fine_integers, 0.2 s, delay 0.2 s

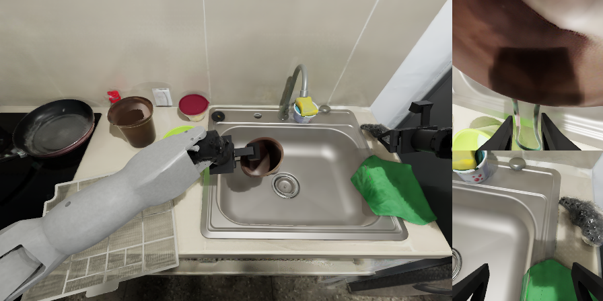R 601 -462 177, 71 11 -70, 16 -99 0, 74. L 533 47 139, 39 -27 -88, -92 -6 -39, 25. Base. Head 0 54. Camera 160 60 712, 58 -1 -81, 0 -100 1
60059,-46179,17676,-28326,-2291,-11902,7370,53286,4668,13933,-20983,20909,-7374,2488,0,0,0,1,9437

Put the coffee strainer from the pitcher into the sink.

60046,-46173,17652,-28329,-2284,-11875,7456,52397,1360,10830,-21055,20917,-7971,1879,0,0,-3,1,9428
